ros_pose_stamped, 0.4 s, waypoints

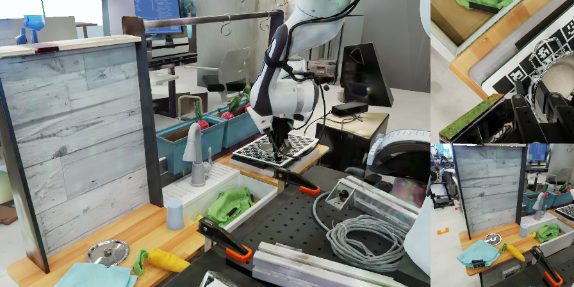R 556 -434 60, 16 -14 -98, 80 -56 21, 17. Camera -7 520 554, 61 -69 -38, -75 -66 0
pose: {position: {x: 0.5560, y: -0.4336, z: 0.0605}, orientation: {x: 0.882, y: 0.459, z: 0.036, w: 0.100}}
gripper: {position: 0.0167}

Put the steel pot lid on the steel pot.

pose: {position: {x: 0.5535, y: -0.4330, z: 0.0827}, orientation: {x: 0.881, y: 0.460, z: 0.035, w: 0.104}}
gripper: {position: 0.0365}
